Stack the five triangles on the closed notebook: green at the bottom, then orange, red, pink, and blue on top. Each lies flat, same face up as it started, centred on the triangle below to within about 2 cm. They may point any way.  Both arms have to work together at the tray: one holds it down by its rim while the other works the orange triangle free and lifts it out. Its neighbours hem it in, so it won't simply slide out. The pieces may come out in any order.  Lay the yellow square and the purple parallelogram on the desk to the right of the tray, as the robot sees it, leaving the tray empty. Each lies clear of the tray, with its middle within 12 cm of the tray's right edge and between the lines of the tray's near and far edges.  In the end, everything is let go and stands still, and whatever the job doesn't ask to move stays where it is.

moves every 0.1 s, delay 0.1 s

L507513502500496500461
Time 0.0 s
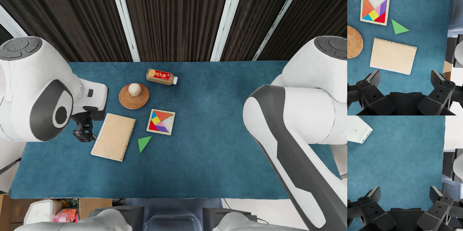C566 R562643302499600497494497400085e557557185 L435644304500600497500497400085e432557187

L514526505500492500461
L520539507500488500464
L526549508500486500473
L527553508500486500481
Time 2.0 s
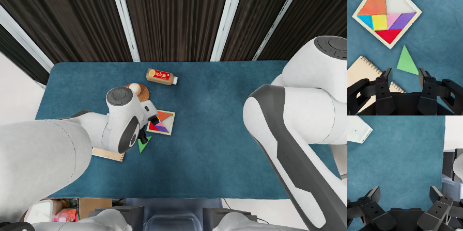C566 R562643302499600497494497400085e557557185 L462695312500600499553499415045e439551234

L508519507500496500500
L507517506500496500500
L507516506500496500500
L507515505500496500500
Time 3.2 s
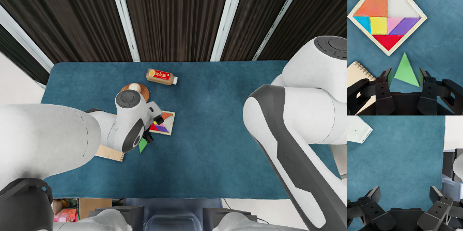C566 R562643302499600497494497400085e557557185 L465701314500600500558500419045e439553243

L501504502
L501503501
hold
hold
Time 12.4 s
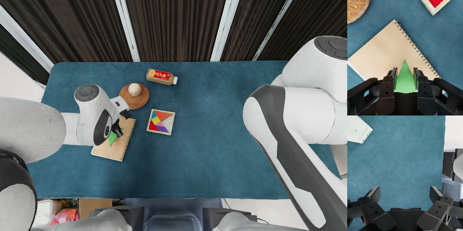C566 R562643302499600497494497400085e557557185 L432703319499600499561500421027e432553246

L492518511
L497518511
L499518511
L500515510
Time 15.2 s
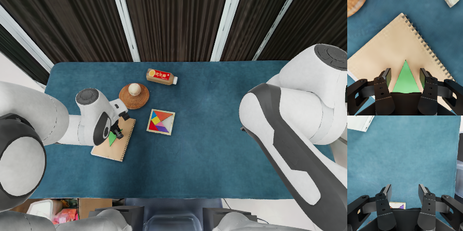C566 R554651312484599507483504402038e558554192 L430711323500600501560501420049e430557255

R470536526504512514461 L523464502500499501500
R471535524504512513470 L530463503
R470535522504512513479 L539471507500499501490
R470536521504511513488 L543480509500499501490
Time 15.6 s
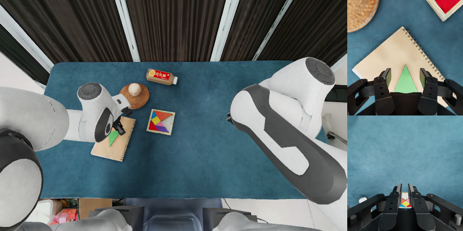C566 R546659319472595514471506404004e560552201 L436703326498600503560503420046e432554250

R470536520505511513500 L546489512500499501493
R480528514503507509500 L533494507
R480529513503507508500 L532497509499499502500
R478530514504507509500 L533500512
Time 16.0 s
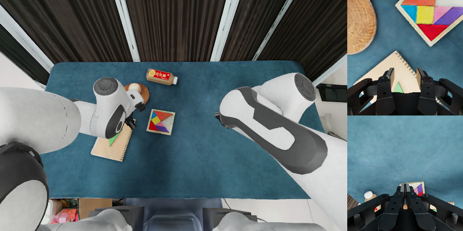C566 R537667323463590521461506408001e562550210 L449700329498600506561506421039e435554249

R474533515506509511499 L538501515499499503500
R481529511504506507499 L530501512
R482531509503506506499 L533502513
R479531510503507507499 L534501514499499502500
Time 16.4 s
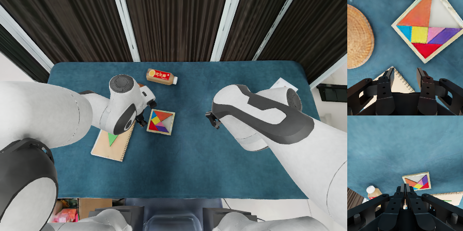C566 R530674326454584529453505412001e562550219 L459700333497600508561508421039e437555252

R474532514505509509499 L539501517
R481527513504506506499 L530500513
R481530514504506505499 L533502514499499503500
R479531514504508506499 L534503515499499503500
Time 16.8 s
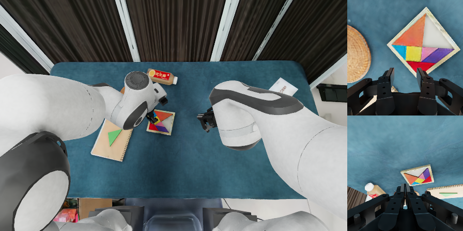C566 R522680327448577536446504416001e558550228 L469700337496600509561510422039e440557257

R473533514505509508499 L539504517500499504500
R467537512505509510499 L540512518500499504500
R464539510505509511499 L538520519500499504500
R465539510505509511499 L534527519500499504500
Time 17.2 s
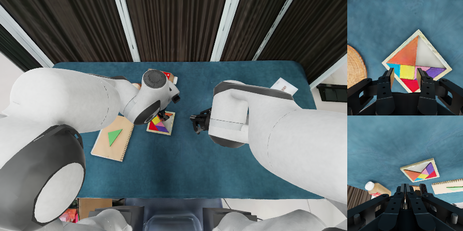C566 R514687329444569547437501423001e552552237 L482702341494599512561513422039e444561262

R464540507504506507499 L521522515499498503500
R465540505502503503499 L510515512498498503500
R465537504 L501506509
R473529504 L496499507
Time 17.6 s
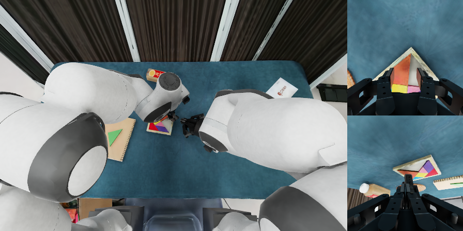C566 R504696328443564552432499426001e546555246 L488708344493599511562513422039e447565268

R476525504 L495496505
R480522503 L496495504
R482520503 L497495502
R483519501 L499496501
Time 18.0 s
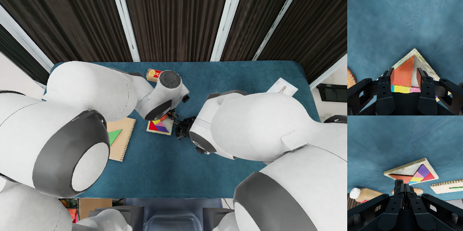C566 R498701328443564551432499426001e541558251 L487708345491599510562513423039e448566269

R485518501 L499498499
R487516501 L500499498
R488515502 L500499498
R489514502 L501499498
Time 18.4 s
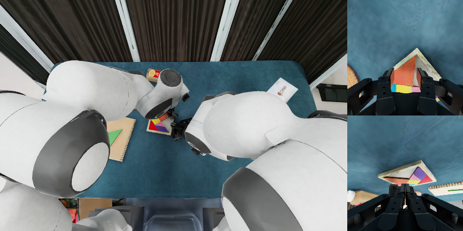C566 R495703328443564551433499426001e538559253 L487708346491599510562514423039e448566269

R489514502 L501499498
R490513501 L501499498
R492512501 L500499498
R494510502
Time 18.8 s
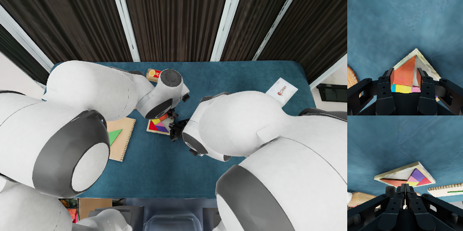C566 R493705327443564551433499426001e536560254 L487708345491599510562514423039e448566269

R495509502
R496508503
R496507503
R497507502
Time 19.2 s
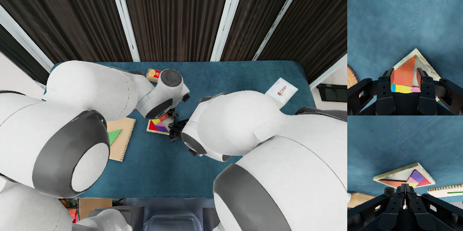C566 R493706328443564551433499426001e536561255 L487707345491599510562514423039e448566269

R497506501
R499503500
R499501500
hold
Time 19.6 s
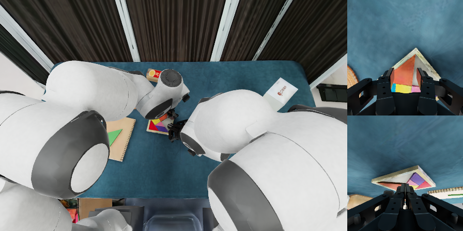C566 R492708328443564551433499426001e534562256 L487707345491599510562514423039e448565269

R500498500
R501498500
R501498500
R501498500
R501498500
R501498500
R501498500
R501498500
R501498500
R501498500
R501498500
R501498500
R501498500
R501498499
R501498499
hold
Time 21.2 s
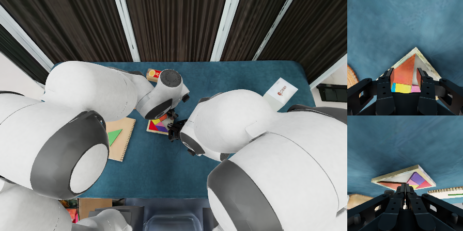C566 R492707328443564552433500426001e534562256 L487707345491599510562514423039e447565268

hold
R502500498
R501501498
R501501498
hold
R501503501 L501503501
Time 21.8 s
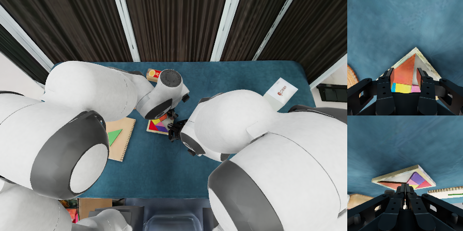C566 R492707328443564552433500426001e535562256 L487707345491599510562514423039e447565269

R502506502 L502506501501501499500
R502509502 L503509502
R501511502 L503511502
R500513502 L502513502
R500515502 L502514503
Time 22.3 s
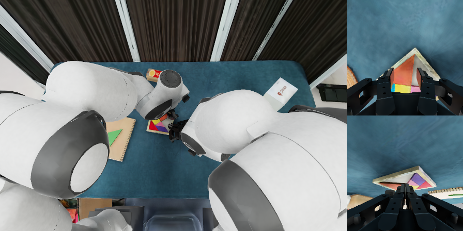C566 R493708328443564552432499426001e534562256 L487708345491599510562513423039e448566269

R500515501 L501514503
R501516501 L501514504
R502521499 L500513505
R504526497 L500513505
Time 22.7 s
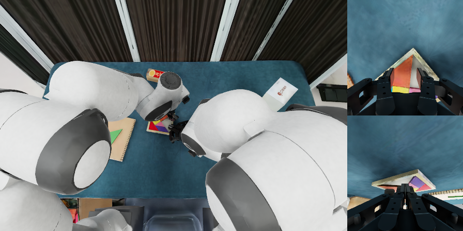C566 R493710327443564551433499426001e534563257 L487710344492599510562513423039e448567270

R505530496 L500512506
R505530496 L501511506
R506531496 L501510506
R506531496 L502509506
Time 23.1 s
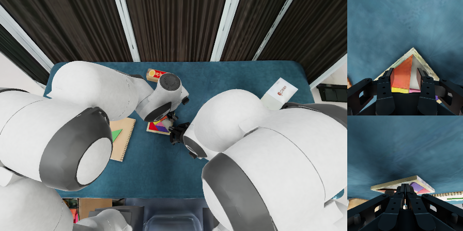C566 R493711326441562552433499426001e533564259 L487712344492599510562512423039e448567271

R506534495499501497499 L502508506
R507536494498501497499 L502507507
R507539493498501496499 L502507507
R508542492497500496499 L502506507
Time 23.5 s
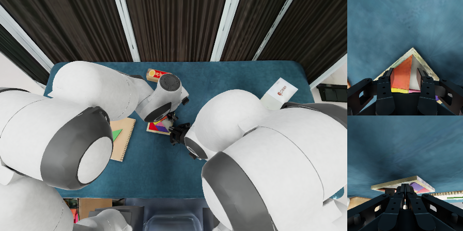C566 R493711326441560554432500426001e533564259 L487712344492599510562513423039e448568272

R509544491496500496499 L502506506
R509545491496500496499 L502505505
R509545491496500495499 L502503504
R509545491495500495499 L501501502
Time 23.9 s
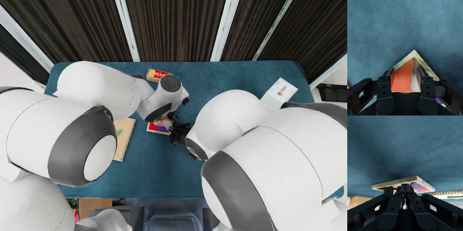C566 R493711326440559555432500426001e533564259 L487714345492599511562514422039e449569272

R509545491495500494499 L501501502
R509545491495500494499 L501501502
R509545491495500494499 L501501502
R509545491495500494499 L501501502
R509545491495500494499 L501501502
R509545491495500494499 L501501502
R510546489495500494499 L500500504
R512547486495500494499 L500500506
R514548484495500494499 L499500508500501500500
R515548482495500494499 L499500509
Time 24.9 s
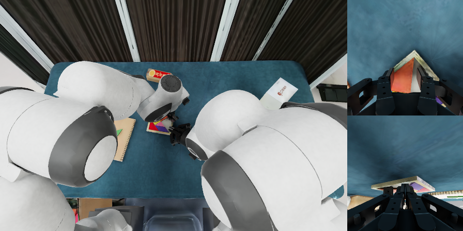C566 R493711326440558555432500427001e533564260 L487713346492599511562514422039e449569272

R515548482494500494499 L497500508
R515548482494500494499 L496500507
R515548482493500493499 L495500505
R515548482493500493499 L496500503
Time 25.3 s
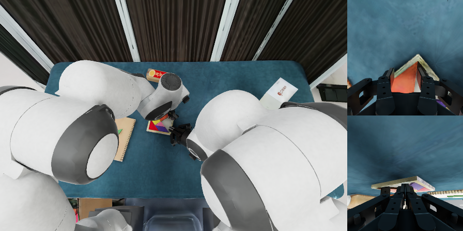C566 R493711326440557556432500427001e533564260 L488713347492599512562514423039e449569273

R515548482493500493499 L496500503
R515548482493500493499 L496500503
R515548482493500493499 L496500503
R515548482493500493499 L496500503
R515548482493500493499 L495500503
R515548482493500493499 L496500503
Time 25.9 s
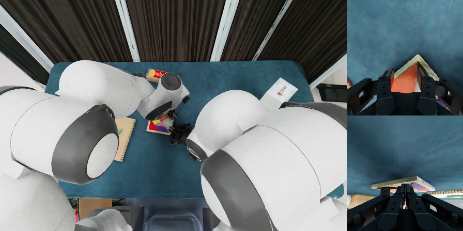C566 R493711326440557556432500427001e533564260 L488713347492599512561514422039e449569273

R515548482493500493499 L496500502
R515548482493500493499 L495498502
R515548482493500493499 L494497502
R515548482493500493499 L494495502
R515548482493500493499 L494493503
R515548482493500493499 L494490503
R515548482493500493499 L494488503
R515548482493500493499 L494486504
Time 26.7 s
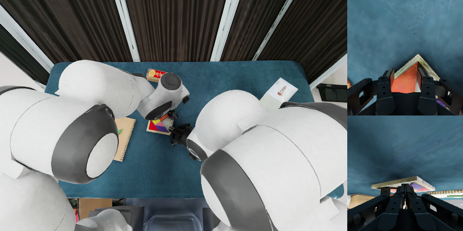C566 R493711326440557556432500427001e533564260 L488713348492599512560514421039e449569273

R515548482493500493499 L494484504
R515548482493500493499 L494483505
R515548482493500493499 L495482505
R515548482493500493499 L495482505
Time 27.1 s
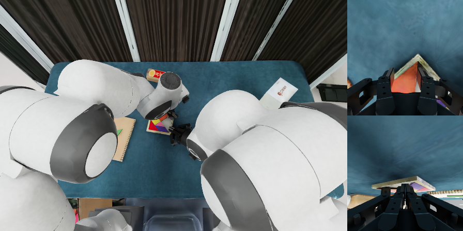C566 R493711326440557556432500427001e533564260 L487713348492599511560514421039e449569273

R515548482493500493499 L495482505
R515548482493500493499 L495482505
R515548482493500493499 L495482505
R515548482493500493499 L495482505
R515548482493500493499 L495482505
R515548482493500493499 L495483505
R515548482493500493499 L495483505
R515548482493500493499 L495479505
R515548482493500493499 L495476505
R515548482493500493499 L495476505
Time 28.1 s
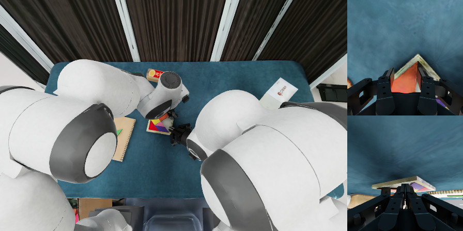C566 R493711326440557556432500427001e533565260 L487713348492599510560513421039e449569273

R515548482493499493499 L495477505
R515548482493499493499 L495479505
R515548481493499493499 L496481505
R515548481493499493499 L496482504
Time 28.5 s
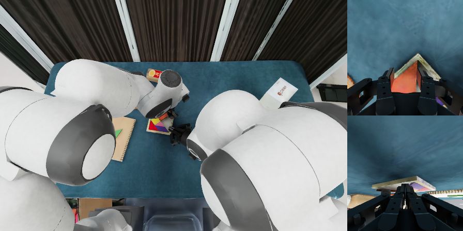C566 R493711326440557556432500427001e533565260 L487711348492599511560514421039e448568272

R515548481493499493499 L495484503
R515548481493499493499 L494488499
R515548481492500493499 L494495494
R515548481492500493499 L495501490497500502500
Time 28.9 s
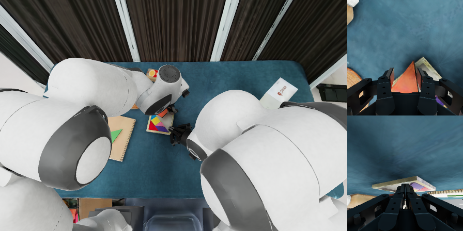C566 R493711326440557556432500427001e533565260 L487706351493599513561515422039e447567271

R515548481492500492499 L496505490
R515548481492500492499 L497506491
R515548481492500492499 L497505494
R515548481492500492499 L498503497
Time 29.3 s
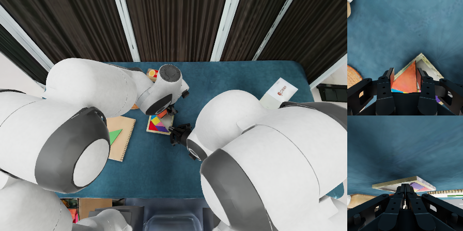C566 R493711326440557556432500427001e533565260 L486707349491599510561514422039e447566270

R515548481492500492499
R515548481492500492499
R515548481492500492499
R515548481492500492499
R515548481492500492499 L499501504501497499500
R515548481492500492499 L499503506501495499500
R515548481492500492499 L500505507501495500500
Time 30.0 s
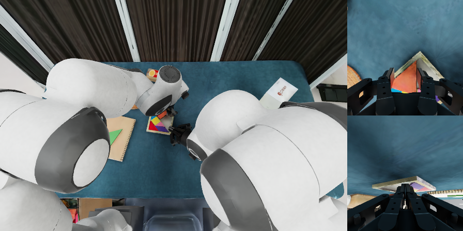C566 R493711326440557556432500427001e533565260 L486707348491599510561513422039e447566270

R515548481492500492499 L501507509501496500500
R515548481492500492499 L502508509501496500500
R515548481492500492499 L502511509501497500500
R515548481492500492499 L502514509501497500500
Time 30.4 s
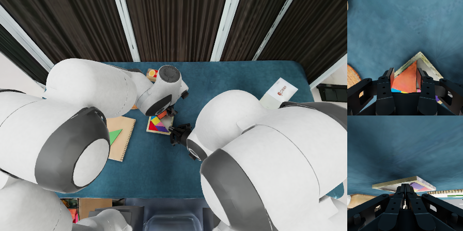C566 R493711326440557556432500427001e533565260 L486707348491599509562513423039e447567270

R515548481492500492499 L502515509
R515548481492500492499 L503513509
R515548481492500492499 L503510510
R516548481492500492499 L504507512503498500500
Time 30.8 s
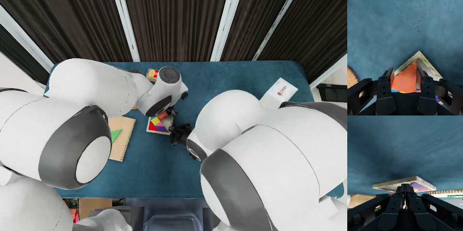C566 R493711326440557556432500427001e533565260 L485710348491599508563512423039e447567271

R516548481492500492499 L507505511503499499500
R516548481492500492499 L512504510503500499500
R516548481492500492499 L514504508
R516548481492500492499 L512504506
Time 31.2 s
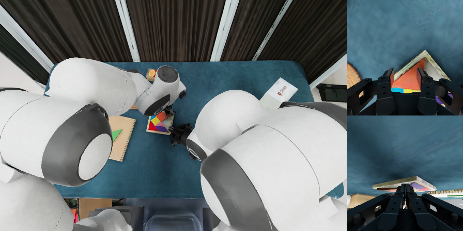C566 R493711326440557556432500427001e533565260 L485710350490599509564513424039e448568272

R516548481492500492499 L507504504
R516548481492500492499 L502502502
R516548481492500492499 L498500501
R516548481492500492499 L497499501
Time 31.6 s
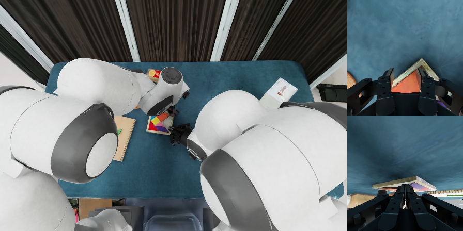C566 R493711326440557556432500427001e533565260 L487712351491599510564514424039e449570273

R516548481492500492499 L498498500
R516548481492500492499 L499498499
R516548481492500492499 L500498498
R516548481492500492499 L500498498
R516548481492500492499 L500498498
R516548481492500492499 L500498498
R516548481492500492499 L500498498
R516548481492500492499 L500498498
R516548481492500492499 L500498498
R516548481492500492499 L500498498
R516548481492500492499 L500498498
R516548481492500492499 L499499498
